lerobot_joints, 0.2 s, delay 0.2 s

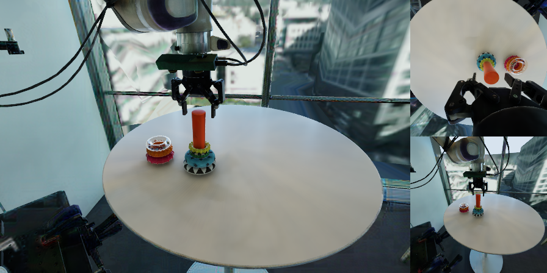R joints -11 9 14 -120 -3 129 -27, 569 30 181, 1 0 -100, -55 84 -1, 82. Camera 223 -436 420, 55 69 -47, 78 -63 -3
{"j1.pos": -10.9, "j2.pos": 8.9, "j3.pos": 14.1, "j4.pos": -119.9, "j5.pos": -2.8, "j6.pos": 129.1, "j7.pos": -26.9, "grip.pos": 94}

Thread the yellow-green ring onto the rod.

{"j1.pos": -11.2, "j2.pos": 0.4, "j3.pos": 14.0, "j4.pos": -119.3, "j5.pos": 0.0, "j6.pos": 119.9, "j7.pos": -28.9, "grip.pos": 100}
